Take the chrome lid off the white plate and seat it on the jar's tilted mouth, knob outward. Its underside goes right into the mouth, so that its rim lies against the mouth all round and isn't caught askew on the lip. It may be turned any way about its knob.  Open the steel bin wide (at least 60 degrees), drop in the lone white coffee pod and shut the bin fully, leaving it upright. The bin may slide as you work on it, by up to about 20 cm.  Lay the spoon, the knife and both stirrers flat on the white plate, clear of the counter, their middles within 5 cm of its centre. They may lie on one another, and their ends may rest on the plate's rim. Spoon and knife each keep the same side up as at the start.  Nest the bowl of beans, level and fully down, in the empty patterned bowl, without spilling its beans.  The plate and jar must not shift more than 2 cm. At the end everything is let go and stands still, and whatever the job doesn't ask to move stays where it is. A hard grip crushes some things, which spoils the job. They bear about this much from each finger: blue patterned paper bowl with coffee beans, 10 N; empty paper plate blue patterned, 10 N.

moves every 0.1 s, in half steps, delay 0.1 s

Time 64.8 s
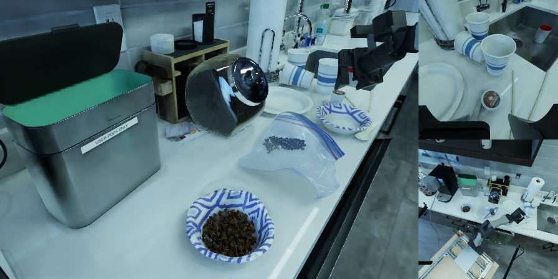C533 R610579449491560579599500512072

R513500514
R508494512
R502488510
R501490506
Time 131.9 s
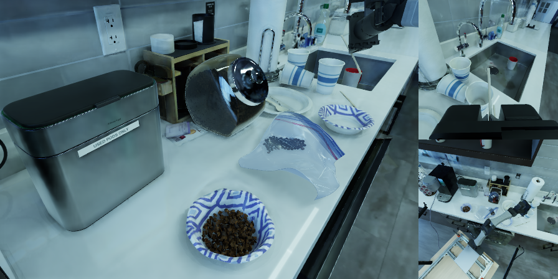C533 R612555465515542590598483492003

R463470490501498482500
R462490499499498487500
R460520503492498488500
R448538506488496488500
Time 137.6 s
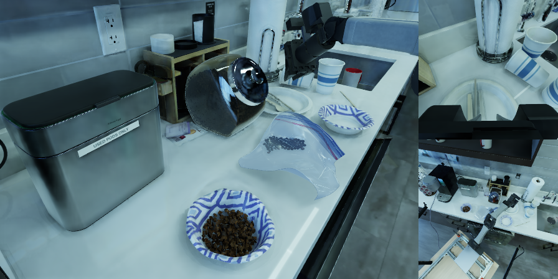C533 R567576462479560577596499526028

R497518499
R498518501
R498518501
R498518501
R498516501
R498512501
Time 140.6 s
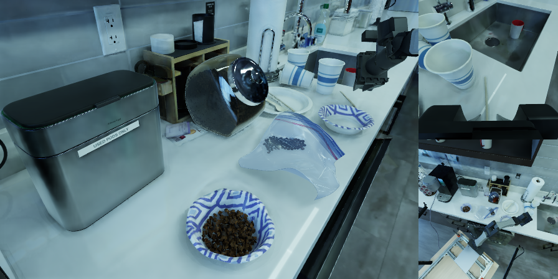C533 R628585460509561579599500489028

R497464488508496499500
R496464486505496498500
R499466492505498498500
R498478495
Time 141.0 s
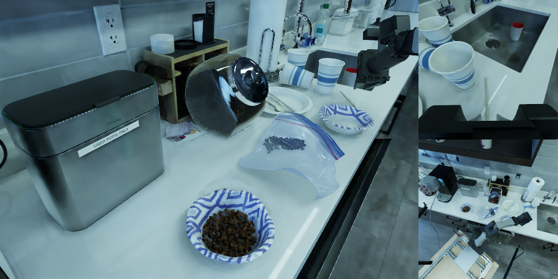C533 R628581459508558581600500490028

R498494495
R498508496
R497512499
R497508499
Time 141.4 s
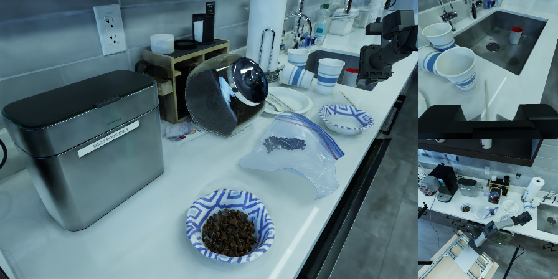C533 R628579459508558581600499491028

R498508501
R498508501
R500506500
R500506500
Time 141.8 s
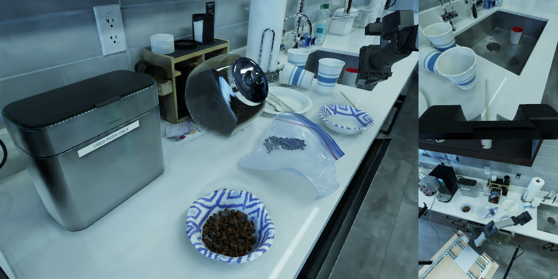C533 R627579459508558581600499491028

R500506500
R500506500
R501522506496498500500
R499536512491496500500
R498550516489494500500
R500558524489494500500
R499552527491494500500
R501540528496496500500
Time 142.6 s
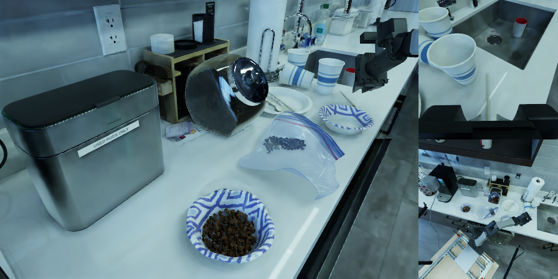C533 R627587459507563577600498493028

R503530527498496501500
R503528523498498501500
R505528520498498501500
R506530517496500502500
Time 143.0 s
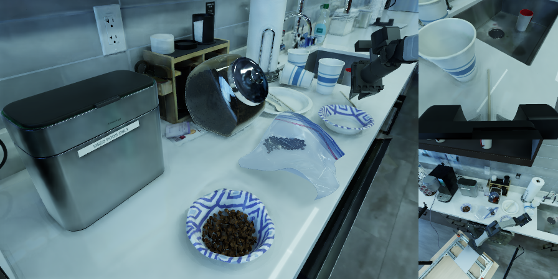C533 R626593460505566575600498495028

R506530517
R506530517496500502500
R506520517
R506514517
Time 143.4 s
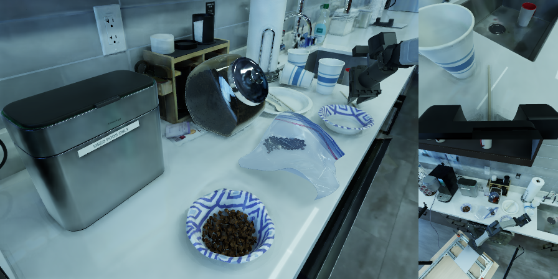C533 R626597460505568573600498495028

R507514515
R506514513
R506514513
R506514513
R504514509500500500495
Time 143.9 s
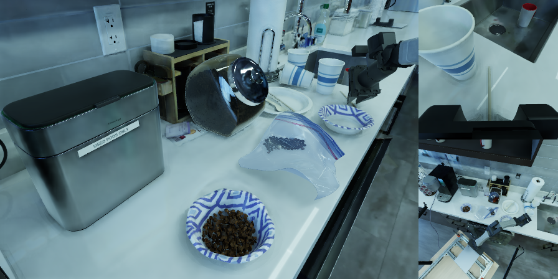C533 R626597461505568573600498495028

R502514504498500501495
R503514501497500499490
R506512499499502498490
R505512498497502499491
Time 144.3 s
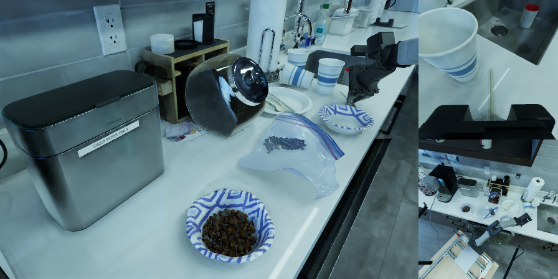C533 R625597462503567574600499497013

R507514497497502499495
R506512495497502499495
R509512496497504497496
R509512496
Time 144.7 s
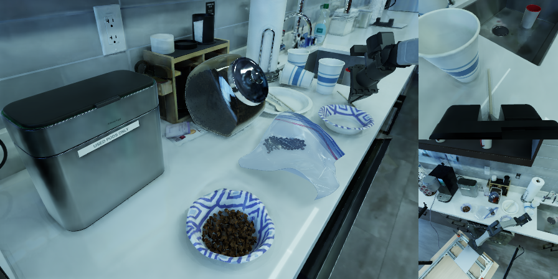C533 R625597463502567574600500497003

R509512496
R509500496499504498505
R509488496501502497500
R508472499505502498500
R508458499508502499500
R508432499513504499500
R506408499517502499500
R504376498524500500500
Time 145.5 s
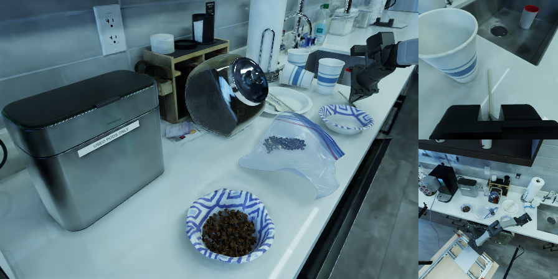C533 R626597463504567574600498496003

R497346497529498502500
R492348497529496502500
R490364498527496501500
R490394498521496502500
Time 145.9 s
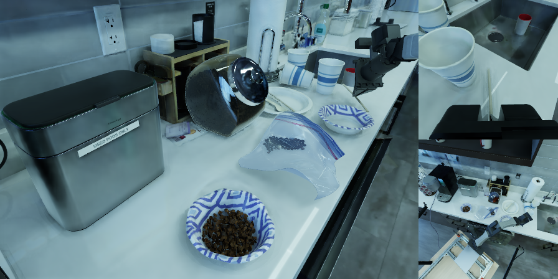C533 R627590463506563577600498494003

R489416496517496503500
R488420497517496503500
R488420497517496503500
R488422499514496502500
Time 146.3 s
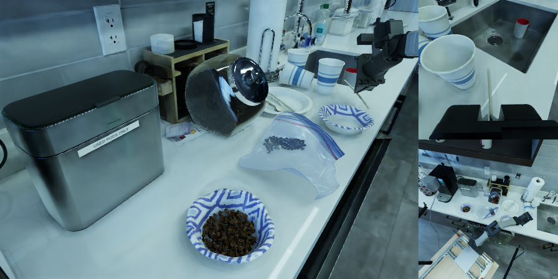C533 R627587462506562578600497494003

R489430500514496502500
R491450500510496502500
R494476501505496502500
R495494502
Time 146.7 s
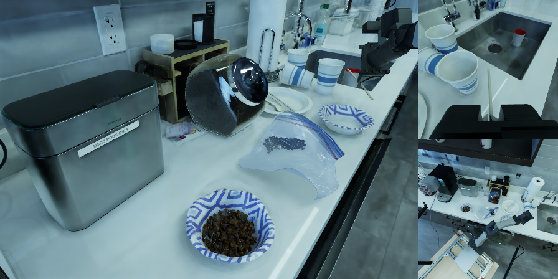C533 R627578462506557582600498494003

R495504502
R497504503
R501504502
R501504502
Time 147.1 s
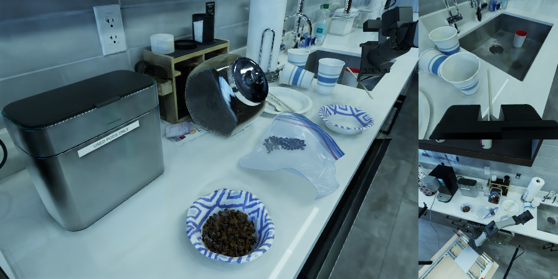C533 R626577462504557582600499495003

R501504502
R501504502
R501504502
hold
R499504503
hold
R501504502
R499498472491506500500
R496492443480510500500
R499482419477514502500
R486452419483514501500
R473438420487510501500
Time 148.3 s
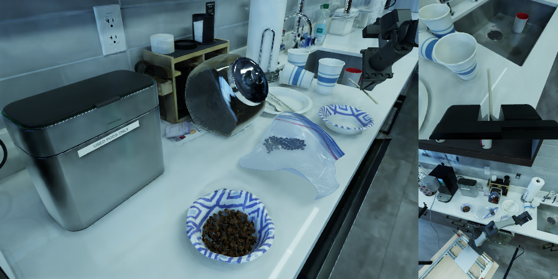C533 R626581453506569573600498493003

R469448431489508500500
R454464446487502501500
R441472452486498502500
R441470467490496502500
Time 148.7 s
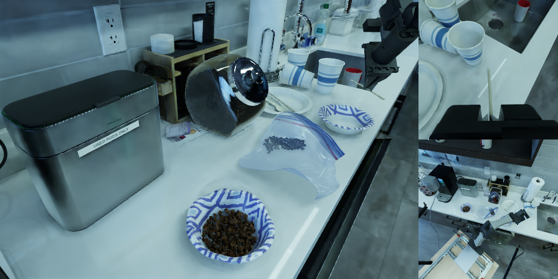C533 R620576441506577564600497493003

R430468490499492503500
R423476504502490504500
R418488508499486503500
R415508516497486503500
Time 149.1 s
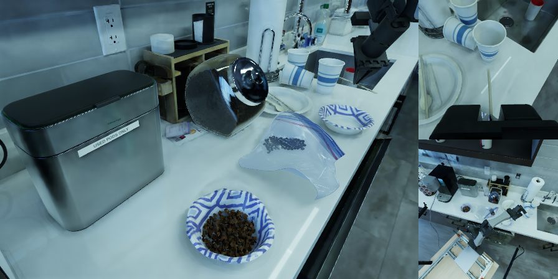C533 R609570439501577563600498501003

R415524525497486503500
R415532529497486503500
R440526518497490503500
R441522520500490504500
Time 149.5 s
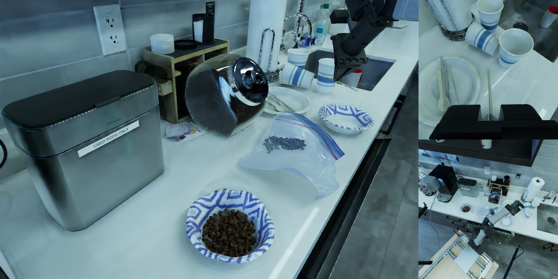C533 R596571444494576564600499510003

R436518529504490505500
R421520540507486506500
R435524527503490503500
R435530527503488503500
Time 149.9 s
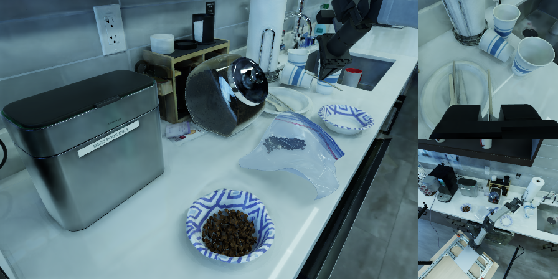C533 R586572449489573567599501516003

R435528536507488501500
R428528541510486502500
R423538539511484500500
R420546538511484500500
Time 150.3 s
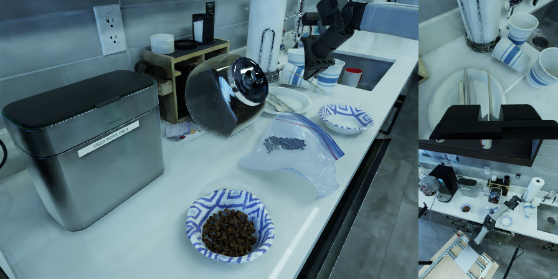C533 R576573455483568571598502521003

R442542528506486499500
R453546521503488497500
R458548523505488496500
R463552521503490497500
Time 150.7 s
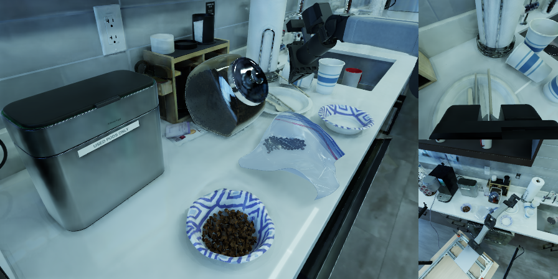C533 R567578461478564573596500528003

R469564509495492494500
R478570501490494493500
R486568498490496493500
R491552495491498495525
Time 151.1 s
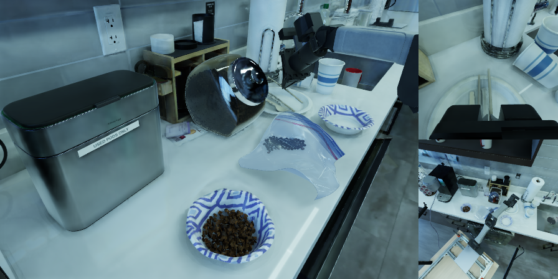C533 R564585463477565573595499531003

R493540494494498496525
R491534495495498498516
R493534494495498498500
R494536492492498497500
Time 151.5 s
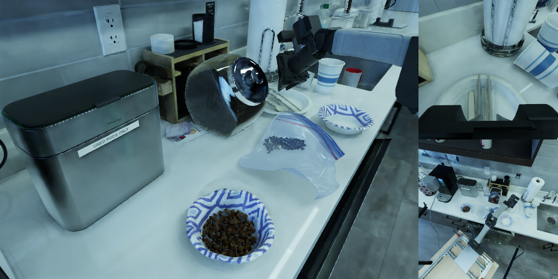C533 R564586463477564573595499531028

R494538492492498497500
R494536492492498497500
R496502486498496495500
R501462482504494494500
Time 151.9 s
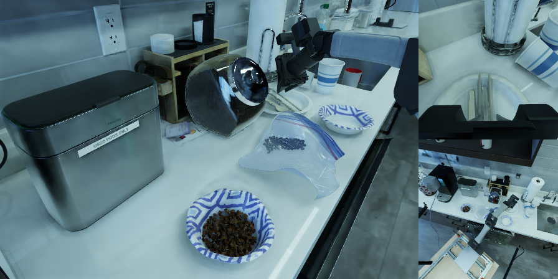C533 R563588463477565572595498532028

R504426465508488488500
R507392451512484482500
R505354437521476478506
R500360456522482486506
